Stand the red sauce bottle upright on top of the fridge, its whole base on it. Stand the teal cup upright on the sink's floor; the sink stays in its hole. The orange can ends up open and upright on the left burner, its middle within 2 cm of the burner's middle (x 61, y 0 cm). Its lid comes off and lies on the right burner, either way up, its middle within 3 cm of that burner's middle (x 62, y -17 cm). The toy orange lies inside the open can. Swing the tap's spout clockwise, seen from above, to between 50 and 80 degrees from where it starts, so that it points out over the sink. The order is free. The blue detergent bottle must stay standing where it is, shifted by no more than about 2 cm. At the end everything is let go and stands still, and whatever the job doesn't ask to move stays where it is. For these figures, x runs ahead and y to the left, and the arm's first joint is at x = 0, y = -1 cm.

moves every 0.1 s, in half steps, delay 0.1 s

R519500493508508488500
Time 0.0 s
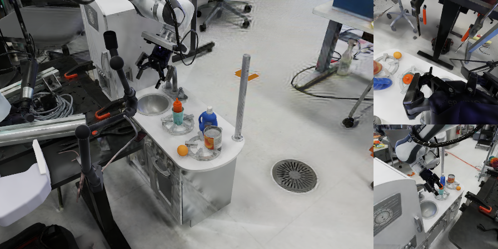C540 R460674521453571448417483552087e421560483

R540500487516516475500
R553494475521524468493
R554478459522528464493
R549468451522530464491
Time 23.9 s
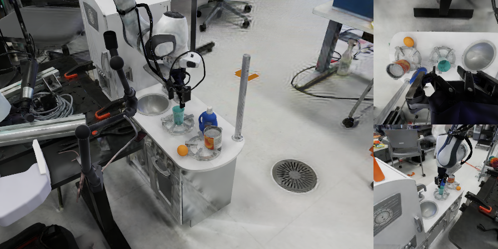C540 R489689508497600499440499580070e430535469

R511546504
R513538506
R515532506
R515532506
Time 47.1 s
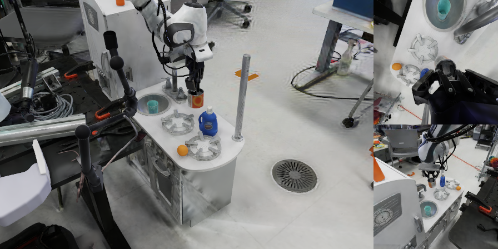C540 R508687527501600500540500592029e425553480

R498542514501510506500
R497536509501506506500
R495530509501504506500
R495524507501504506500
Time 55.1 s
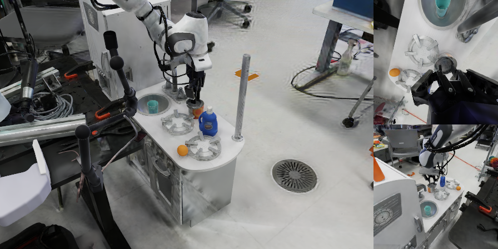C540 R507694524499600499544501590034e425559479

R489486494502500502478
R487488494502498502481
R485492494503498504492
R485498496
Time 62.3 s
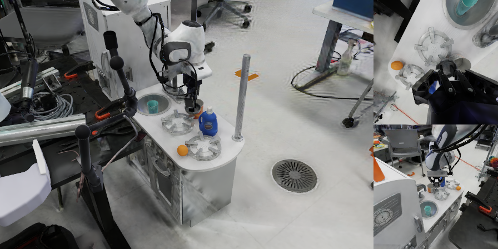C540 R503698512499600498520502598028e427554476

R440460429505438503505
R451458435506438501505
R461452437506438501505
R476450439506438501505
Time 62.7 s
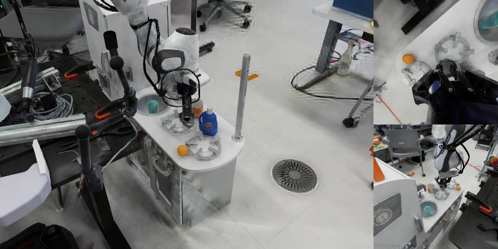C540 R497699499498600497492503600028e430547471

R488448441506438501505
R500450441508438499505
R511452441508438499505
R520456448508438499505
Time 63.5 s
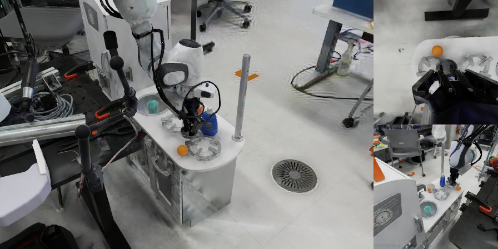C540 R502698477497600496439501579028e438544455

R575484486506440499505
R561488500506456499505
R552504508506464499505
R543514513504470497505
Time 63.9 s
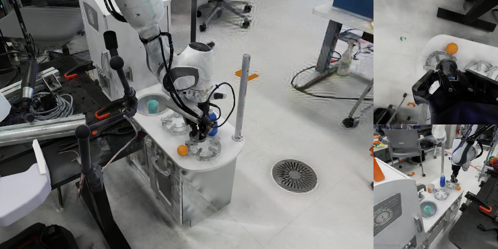C540 R510698472498600497423500564028e440547449

R535514516504476497505
R529516517504482497505
R523512518506488497505
R521508517506490497505
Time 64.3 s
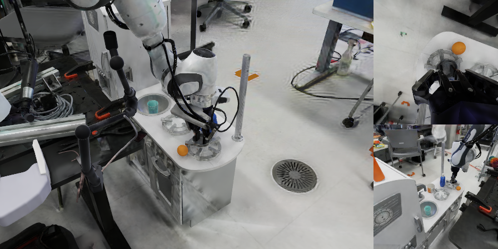C540 R512704472498600496419500558028e440553448

R521502517506492497505
R521494517504492497505
R519492517504494497505
R517498517504494497505
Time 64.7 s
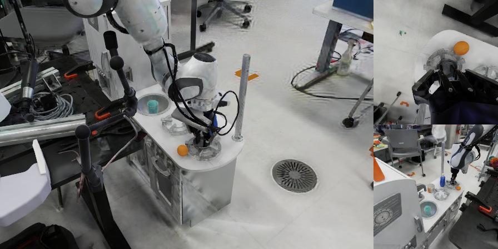C540 R513706472498600497418500558028e440556448

R515504516504494497505
R515504516506494497505
R515504516506494497505
R515504516506494497505
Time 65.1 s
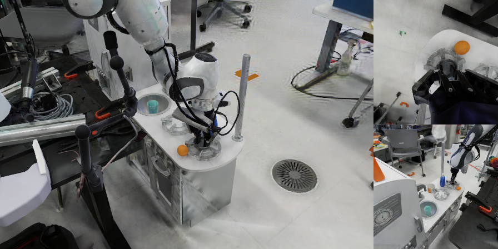C540 R513706472497600496418500558028e440556448

R515504516506494497505
R515504516505494495505
R515504516505494495505
R513504516505494495505
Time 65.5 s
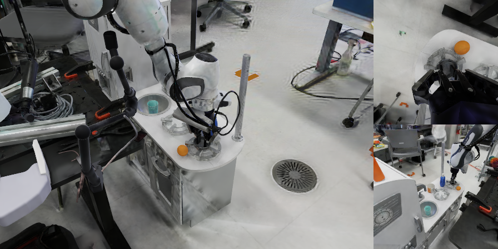C540 R513706472497600496418500558028e440556448

R513504516505494495492
R513504516505494495492
R513504516505494495492
R512502514505494495500
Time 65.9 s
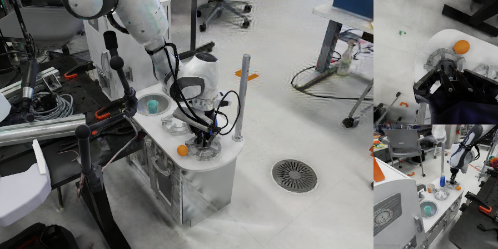C540 R513706472497600496418500558020e440556448

R512502514505494495500
R512502514505494495500
R512502514505494495500
R512502512505494495500
R512502514505494495500
R512502514505494495500
R512502514505494495500
R512502514505494495500
R512502514505494495500
R512502512505494495500
R512502512505494495500
R512502514505494495500
R512502514505494495500
R512502512505494495500
R512502512505494495500
R512502512505494495500
R512502514505494495500
R512502512505494495500
R512502512505494495500
R508488509505494495500
R503472504505494495500
R500442502505494495500
R500412502505494495500
R486402498503506495507
R471400495504518497507
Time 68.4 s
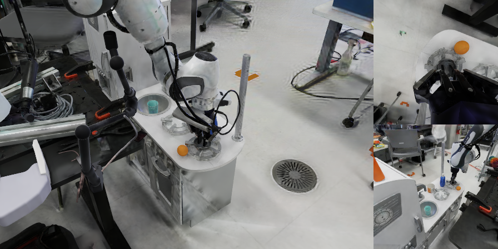C540 R513703472498600497419500558022e440553447

R450418490504532497515
R435436484504542497510
R432450483503546495518
R437456484501542496510
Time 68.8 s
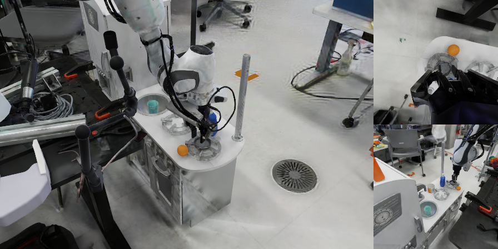C540 R506699469497600498431499573040e440545447

R447456488501536496508
R465454498501524496500
R474452500501520494510
R480452501501518494510
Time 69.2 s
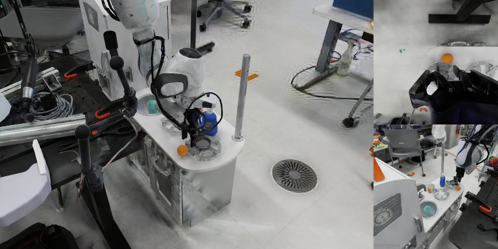C540 R499699467496600499443499582050e440541448

R482452501501518494507
R482454501501516494500
R482456501501516494500
R482456501501516494500
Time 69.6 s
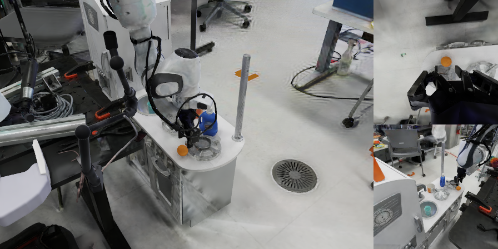C540 R496699466496600499451499587057e439540449

R486456502501512496500
R493456505501508496500
R499454506501504494500
R501456508501502494500
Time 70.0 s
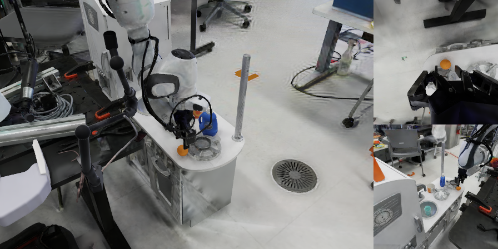C540 R494699465496600499455499589057e439538449

R503456508501502494500
R504458510
R501460508
R497470505
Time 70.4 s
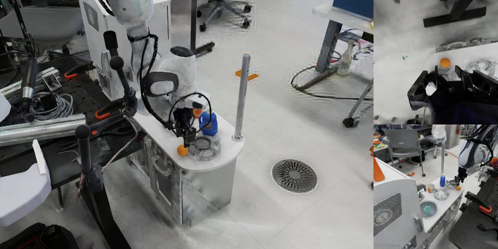C540 R495696466498600499456500590057e438536450

R496482501
R496494499
R500504498
R502508500
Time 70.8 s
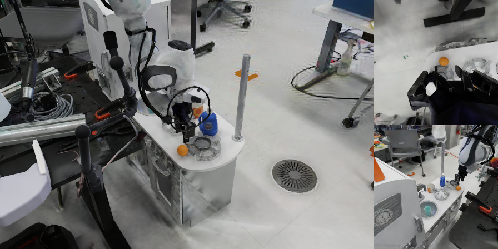C540 R494692466498600499456500590057e437533450

R504508501
R504508501
R504508501
R504508501
R504508501
R504508501
R504506501
R507504503
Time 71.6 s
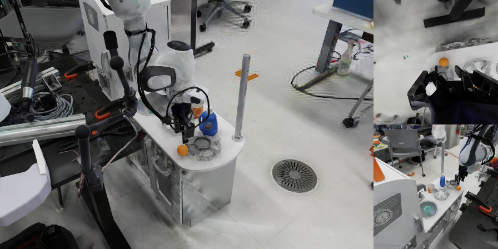C540 R494693466498600499456500590057e437533450

R507504503
R504502501
hold
hold
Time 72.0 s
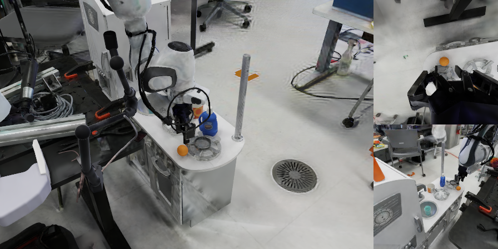C540 R495694466499600499456500590057e438534451

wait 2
R496522501
R496540501
R496542501
R498548502
R502546502
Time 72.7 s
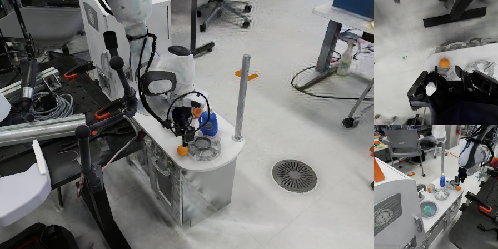C540 R493698466498600499456500590057e438538451

R505542503
R505530503
R507526503
R505522503
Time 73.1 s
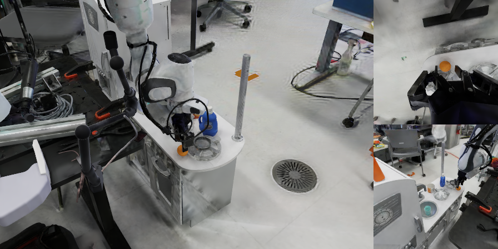C540 R493704466498600499456500590057e439543451

R505520503
R504520501
R504522501
R502522502
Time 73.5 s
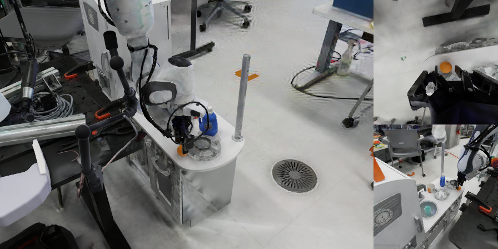C540 R493706466498600499456500590057e439545451

R502516502
R503510504
R503506504
R503502504
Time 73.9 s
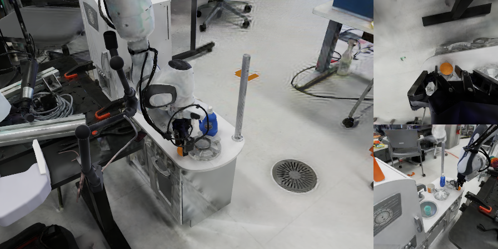C540 R494708466498600499456500590057e439547451

hold
hold
R500500502500500500460
R498500502500500500460
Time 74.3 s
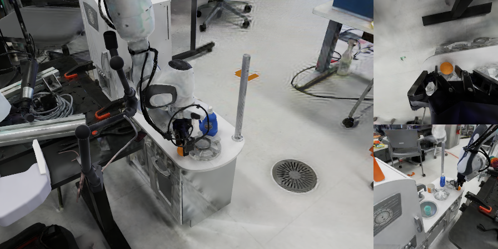C540 R494708466498600499456500590054e439548451

R498500502500500500460
R498500502500500500460
R498500500500500500463
R498502500500500500464
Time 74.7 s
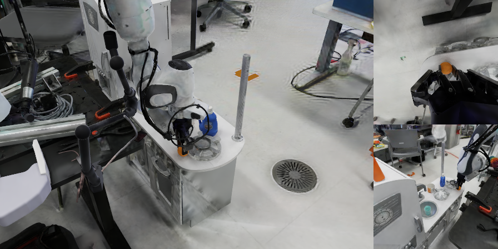C540 R494708466498600499456500590036e439547451

R498502500500500500464
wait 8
R498464500
R498426500
R496390503
R495358507
